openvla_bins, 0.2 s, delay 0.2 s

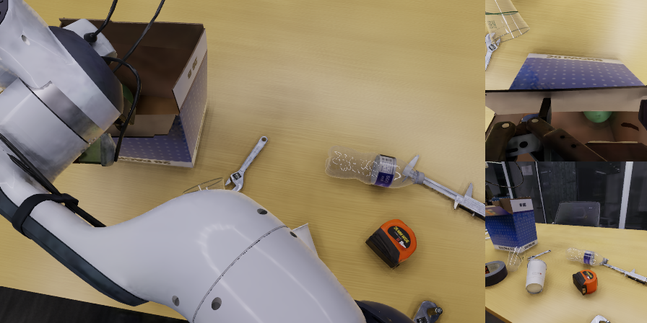R -236 -59 775, 3 24 97, -100 -5 4, 88. Camera 989, 0 -34 -94

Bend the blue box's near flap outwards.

129 133 146 127 128 128 255
